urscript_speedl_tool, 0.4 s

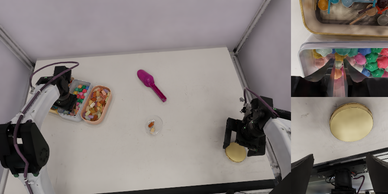R 348 750 154, 0 100 -2, 94 0 -33, 89. L -365 793 349, -35 94 7, 26 3 97, 15. Camera 826, -2 89 46, 100 2 0

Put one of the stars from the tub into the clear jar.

speedl(in_tool([0.000, 0.000, 0.000, 0.00, 0.00, 0.00]), a=5) # right
rq_move(0) # right
speedl(in_tool([0.001, -0.002, 0.002, 0.00, 0.00, 0.00]), a=5) # left
rq_move(161) # left
